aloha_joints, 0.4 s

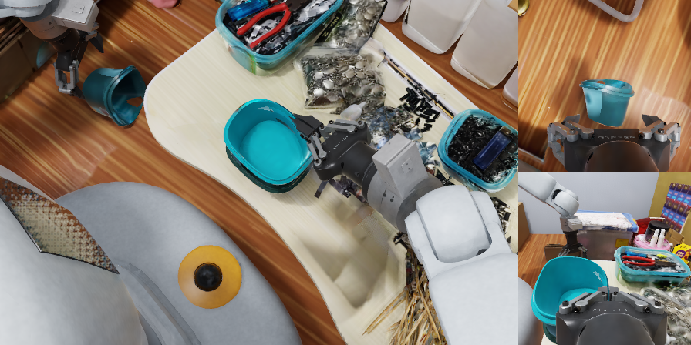R joints 0 46 -72 92 49 6 -29, 420 65 107, 2 88 -48, 100 1 7, 3. L joints 79 -34 -16 -82 7 25 49, 286 468 -150, 9 -8 -99, -84 -54 -3, 102. Camera 126 -188 930, 23 26 -94, 75 -67 0
[1.384, -0.587, -0.273, -1.431, 0.128, 0.429, 0.856, 1.00, -0.006, 0.801, -1.259, 1.599, 0.858, 0.108, -0.500, 0.03]

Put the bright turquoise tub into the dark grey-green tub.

[1.384, -0.587, -0.273, -1.431, 0.128, 0.429, 0.856, 1.00, -0.074, 0.844, -1.240, 1.517, 0.820, 0.145, -0.504, 0.00]
